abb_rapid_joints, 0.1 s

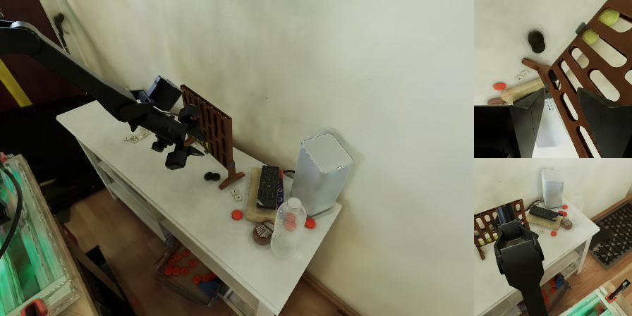R joints -12 121 64 9 9 -134, 481 -132 143, 61 -30 -74, 74 55 39, 42. Camera 188 -573 586, 51 52 -69, 71 -71 0
MoveAbsJ [-12.1,120.5,63.6,8.7,9.4,-134.4], vmax, fine, tool0;
g_MoveTo 41.7;

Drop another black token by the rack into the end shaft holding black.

MoveAbsJ [-9.1,127.7,61.6,15.6,16.0,-146.3], vmax, fine, tool0;
g_MoveTo 42.1;
